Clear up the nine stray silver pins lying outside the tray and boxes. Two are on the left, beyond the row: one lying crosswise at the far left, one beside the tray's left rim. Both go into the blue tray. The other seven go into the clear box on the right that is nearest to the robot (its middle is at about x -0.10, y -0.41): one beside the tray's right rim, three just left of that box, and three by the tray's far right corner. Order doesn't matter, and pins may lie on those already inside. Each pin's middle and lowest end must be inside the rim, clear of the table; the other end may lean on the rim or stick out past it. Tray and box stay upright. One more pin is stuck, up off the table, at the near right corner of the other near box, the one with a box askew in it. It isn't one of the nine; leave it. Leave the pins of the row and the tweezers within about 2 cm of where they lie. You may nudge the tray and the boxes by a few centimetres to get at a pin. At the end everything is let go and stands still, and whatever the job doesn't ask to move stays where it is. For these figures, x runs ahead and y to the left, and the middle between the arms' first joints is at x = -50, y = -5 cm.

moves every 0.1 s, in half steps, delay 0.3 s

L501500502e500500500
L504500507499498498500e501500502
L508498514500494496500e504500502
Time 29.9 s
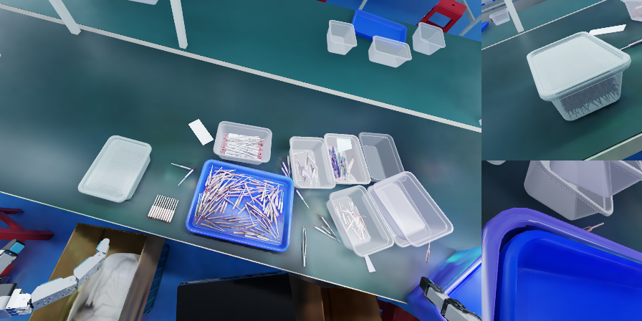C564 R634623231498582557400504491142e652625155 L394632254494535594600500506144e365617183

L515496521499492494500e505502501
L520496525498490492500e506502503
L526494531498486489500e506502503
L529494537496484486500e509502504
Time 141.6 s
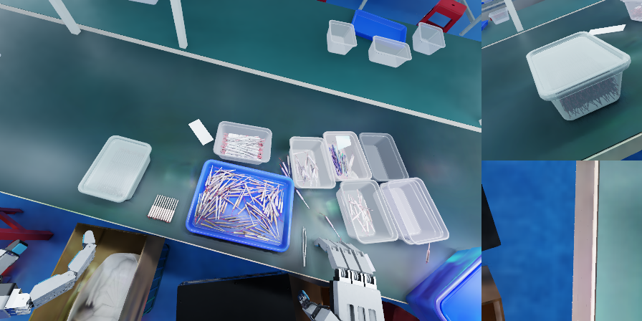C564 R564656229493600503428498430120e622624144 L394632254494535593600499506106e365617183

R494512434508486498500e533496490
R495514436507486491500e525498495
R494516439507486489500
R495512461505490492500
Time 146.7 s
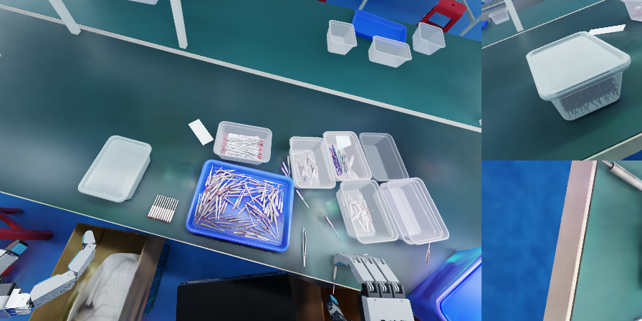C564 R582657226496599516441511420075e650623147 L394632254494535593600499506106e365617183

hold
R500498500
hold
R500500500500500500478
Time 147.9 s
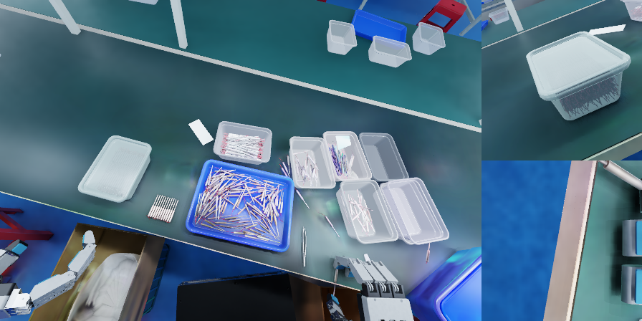C564 R582657226496599516441511420048e650623147 L394632254494535593600499506106e365617183

R500476500
R472454484
R444434468
R462458479
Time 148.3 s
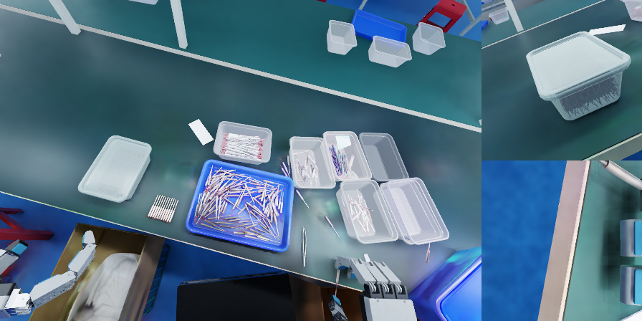C564 R581652225497599516441511420048e648623145 L394632254494535593600499506106e365617183

R490490494
hold
hold
R498498504e498500501
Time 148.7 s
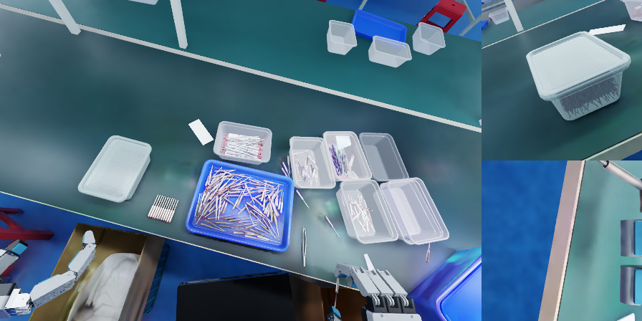C564 R575645222496599516441511420048e644623143 L394632254494535593600499506106e365617183

R494492513503498501500e497502502
R488482523507496500500e496504505
R484474535510494501500e495504508
R480466544512490500500e494506510
R478458550515490498500e492508514
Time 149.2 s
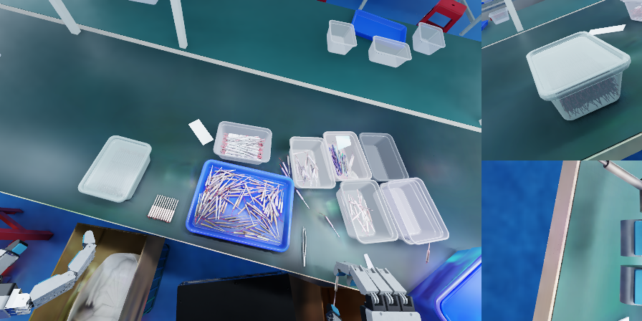C564 R573643226495598519443513419048e643623144 L394632254494535593600499506106e365617183

R475450556519488496500e489508516
R476444561520486495500e490510518
R479442563521488492500e488510519
R479442563522488489500e484510521
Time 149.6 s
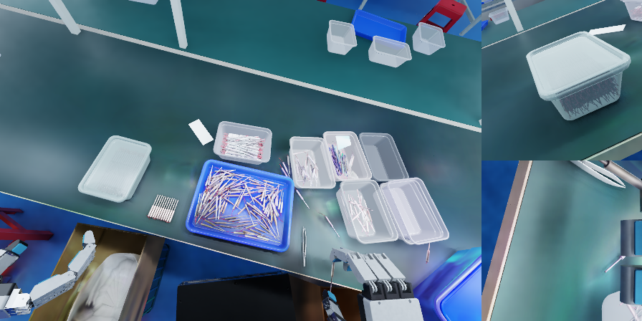C564 R568633237495595531451525416048e641625147 L394632254494535593600499506106e365617183

R484442563521486488500e484510521
R488444563519486484500e484510521
R493448560519488482500e483510522
R499454557517490478500e481510523
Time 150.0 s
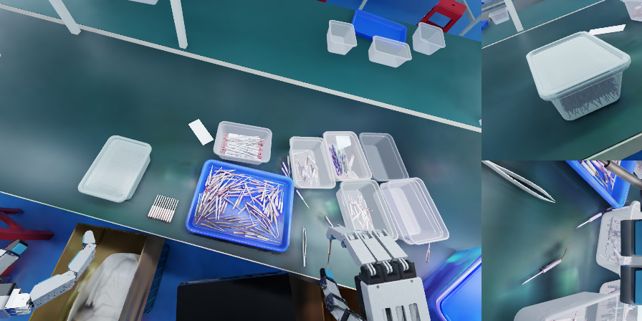C564 R563622248498590543462539416048e638627151 L394632254494535593600499506106e365617183

R506464557515492475500e481510523
R511470554512494474500e479508524
R520480553509496472500e479508524
R525490550505496474500e478508522
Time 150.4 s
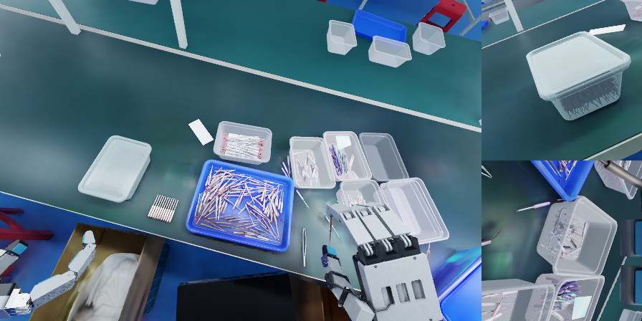C564 R563612262511583555479556420048e634629156 L394632254494535593600499506106e365617183

R533498548503500473500e480506521
R541506546499502470500e478506522
R541512541495502475500e480506521
R546518538493504476500e479504519
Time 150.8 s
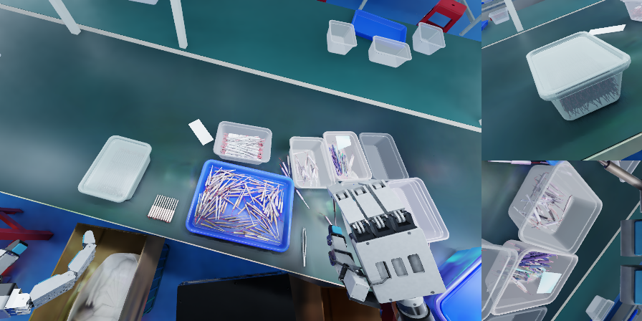C564 R567611271525577558493562422048e630630160 L394632254494535593600499506106e365617183

R549522531491504477500e481504516
R548524525491506480500e483502515
R544524520490506483500e485502514
R542522517489504486500e487502513
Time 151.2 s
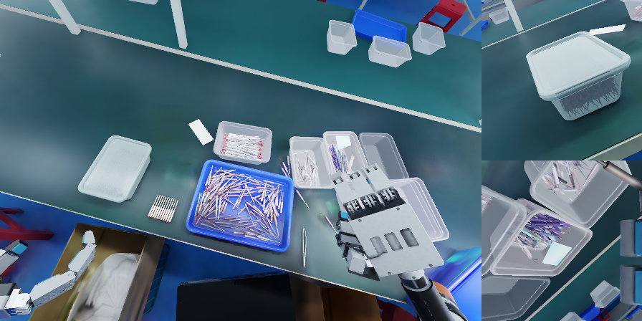C564 R577615279540574554503557418048e626631164 L394632254494535593600499506106e365617183

R537520511491504489500e489502509
R530518508493504492500e491500505
R521514504494504494500e494500506
R513508502e496500505
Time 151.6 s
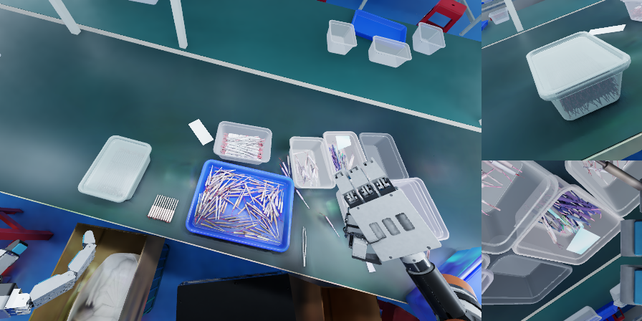C564 R586621282551573546506550414048e624631166 L394632254494535593600499506106e365617183

R505502501e498500504
hold
hold
hold
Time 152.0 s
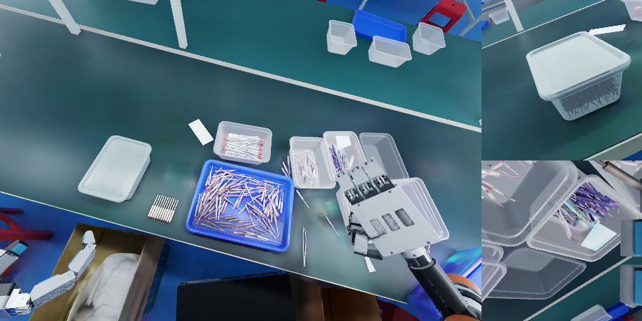C564 R589623283553573544506548413048e623632167 L394632254494535593600499506106e365617183

hold
R513512499493502500500e493500504
R546546496478508499500e486500504
R581580487465514500500e483500503
R592596471456518505500e480500502
R582590461457518507500e480500502
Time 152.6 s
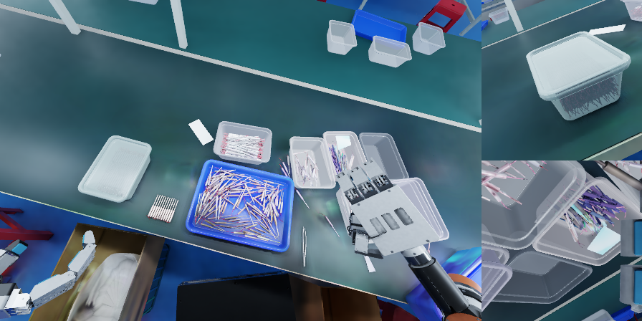C564 R595630282555577532503537407048e621632167 L394632254494535593600499506106e365617183

R552558469473512505500e487500501
R521522488489504502500e495500499
R503504498
hold
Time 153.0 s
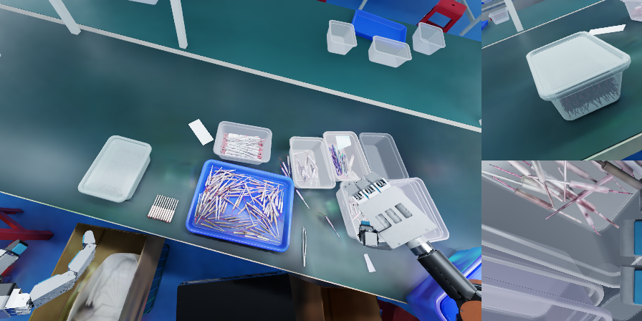C564 R609646275554584507492513401048e618632167 L394632254494535593600499506106e365617183

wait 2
R500500500500500500520
R500500500500500500520
R500500500500500500507e523502500
Re523502500
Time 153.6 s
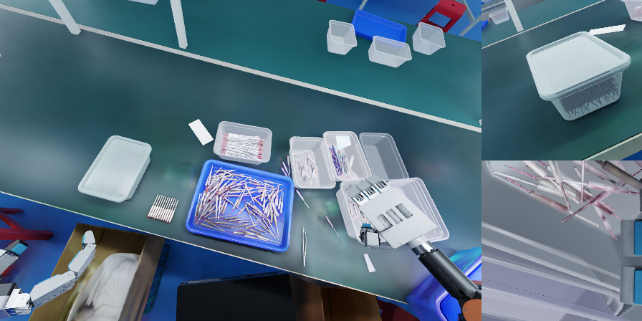C564 R609646275554584506492513401056e618632168 L394632254494535593600499506106e365617183

hold
hold
hold
hold
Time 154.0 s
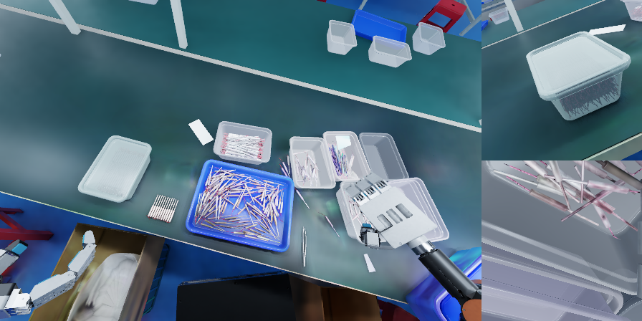C564 R610646275554584506492513401062e620632168 L394632254494535593600499506106e365617183

hold
hold
hold
R489486509506498499500e502500499
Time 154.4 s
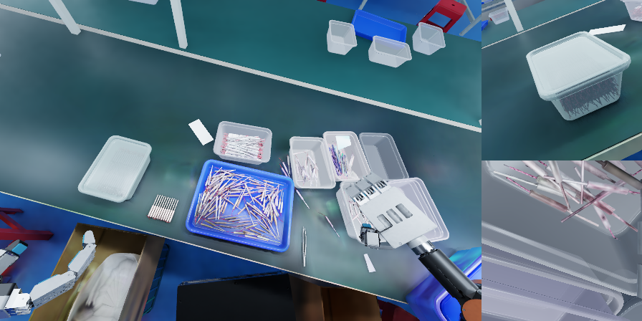C564 R609646275554584506492513401062e620632168 L394632254494535593600499506106e365617183

R458452527523490496500e506500499
R425418538539484495500e510498497
R409402531545482497500e510498497
R415410518538484498500e508498498
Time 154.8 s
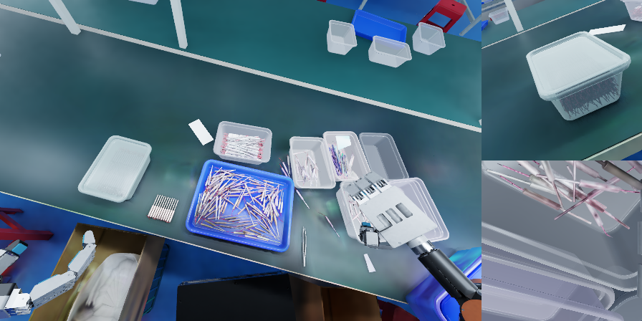C564 R606641278555582515496521402062e621632168 L394632254494535593600499506106e365617183

R443442506523490500500e503498498
R477478500510496501500e501500497
R495498499
hold
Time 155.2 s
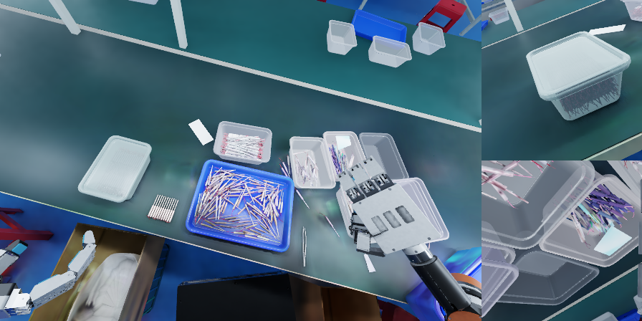C564 R589622283553573543506547412062e622632167 L394632254494535593600499506106e365617183

hold
hold
R496496500e498500501
R481490500502496508500e497500499
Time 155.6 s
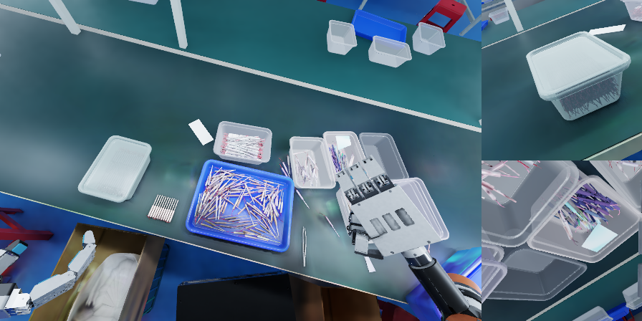C564 R589622283553573543506548412062e622631167 L394632254494535593600499506106e365617183

R463478496506494515500e495498496
R449474493505492520500e494498494
R441468491506492526500e494498494
R440466489505494532500e493498492
R443470487501494537500e492496491
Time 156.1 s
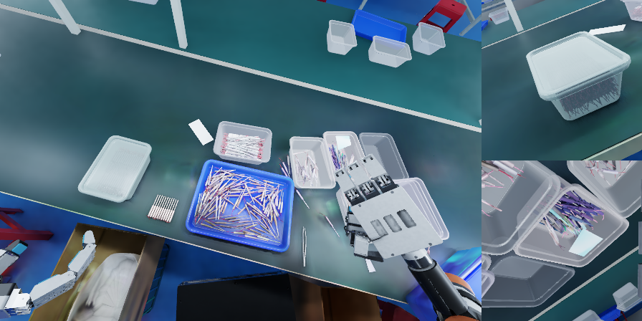C564 R582618282544576548505551414062e621631166 L394632254494535593600499506106e365617183

R450476490497498539500e490496492
R455490492492502537500e490496492
R463504492486504536500e490496492
R470518492481506535500e489496490
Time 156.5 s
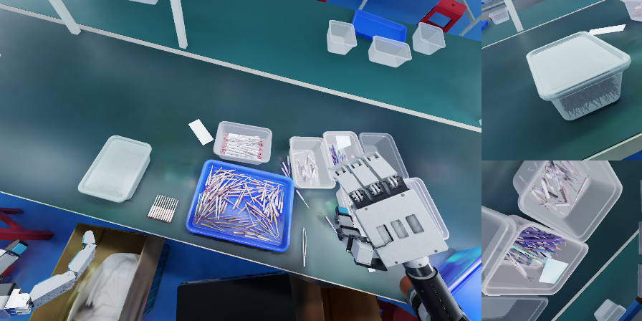C564 R570611280520584550493552415063e620631165 L394632254494535593600499506106e365617183

R473534490476508530500e492496491
R477546488474508527500e492496491
R478554487473506521500e490496492
R483556487474506515500e491496493
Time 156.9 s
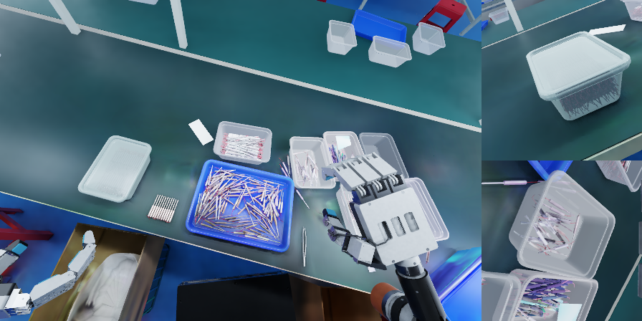C564 R563616278498594535475534409063e617630163 L394632254494535593600499506106e365617183

R484550484478506513500e494498494
R487540487483504507500e495498496
R492522491490502503500e496498498
R498508497e498500501
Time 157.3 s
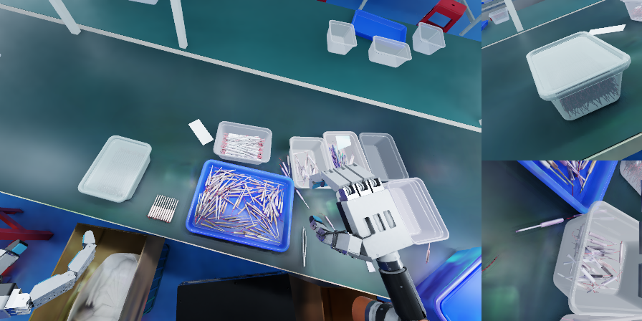C564 R560627275489598519468514406063e616629162 L394632254494535593600499506106e365617183

hold
hold
hold
hold
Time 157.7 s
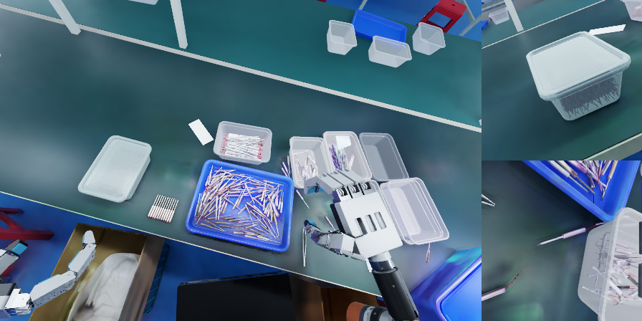C564 R559629275488598516467511406063e616629161 L394632254494535593600499506106e365617183

R505500497e501500497
R520502486495502499500e510500489
R537506471490504499500e523500480
R541512455487502498500e534498471
R541522443482500497500e538496466
R530526433477496497500e538494466
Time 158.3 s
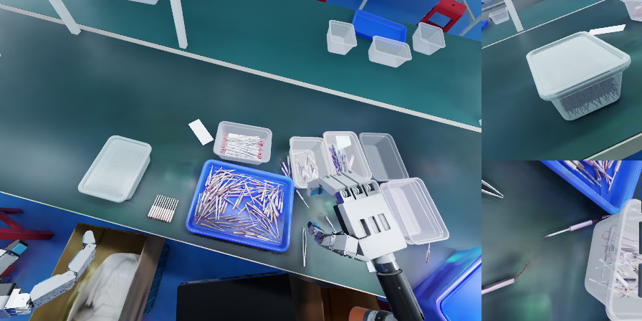C564 R563630272489599512466508406063e619629158 L394632254494535593600499506106e365617183

R521528429479492496500e534492468
R510524438482490497500e529492471
R504516460487494498500e518496483
R500506484e508498493
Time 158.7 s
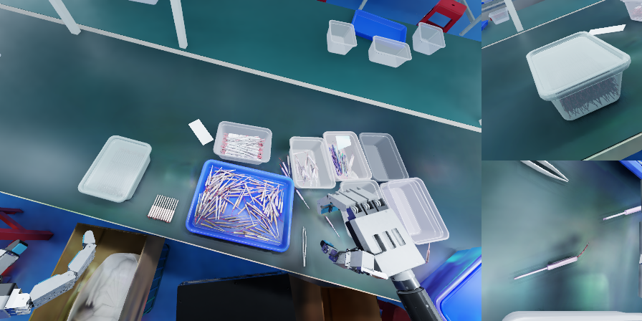C564 R571636257493600496469494405063e626628152 L394632254494535593600499506106e365617183

hold
hold
hold
hold
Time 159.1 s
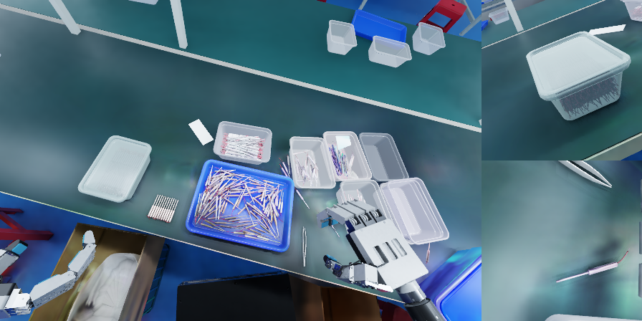C564 R571637253493599492471490405063e628627149 L394632254494535593600499506106e365617183

R505524485500500500540
R509546469500500500540
R512562470499500498532
R512566477499500498516e531488470
R510548482499500498508e537496492
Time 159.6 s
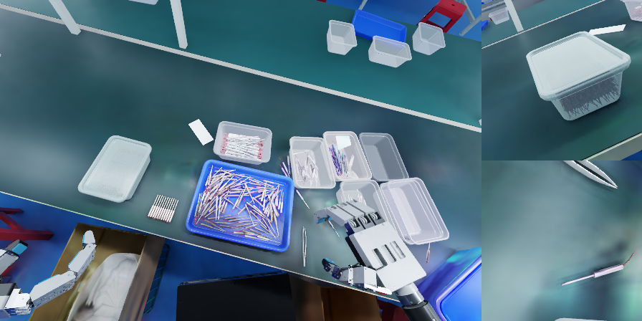C564 R572642250492599493471491405100e630625145 L394632254494535593600499506106e365617183

R510530489
R507518489
R508512486
R507508484
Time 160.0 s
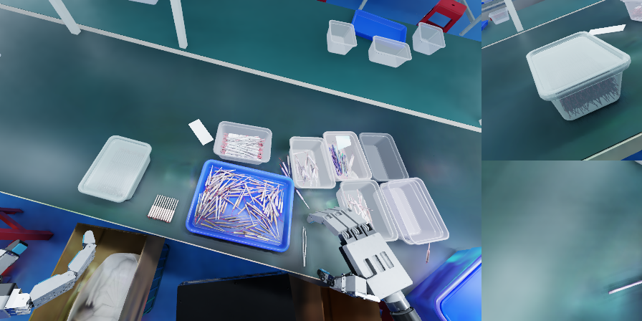C564 R573651246492599492471490405115e635623139 L394632254494535593600499506106e365617183

R507508484e524496497
R506508483e526494496
R506510478
R496510477504508500500
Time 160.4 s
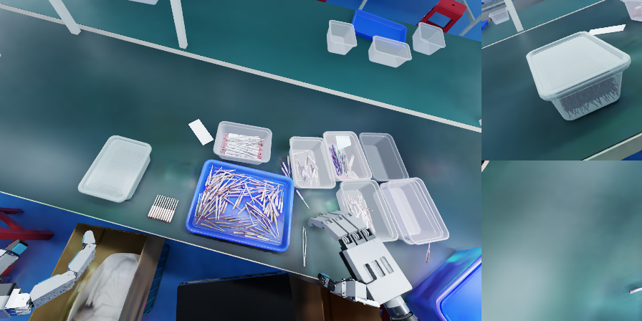C564 R575653243492599492471490405117e639621137 L394632254494535593600499506106e365617183

R486510476507518500500
R481512476509518499500
R481510476509518499500
R481508476507518500500
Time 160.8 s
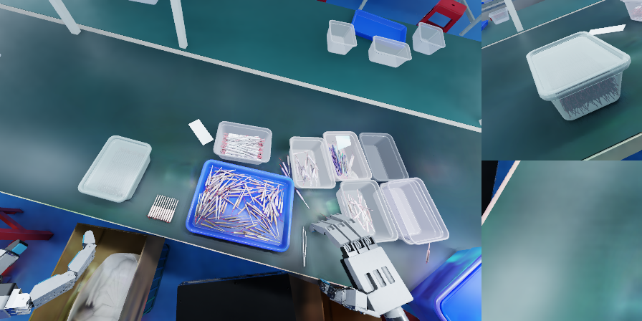C564 R573655238492600497462494408120e640620135 L394632254494535593600499506106e365617183

R480508477505518501500
R478508478505518501500
R478508478507518500500
R479506480506518499500e461504509
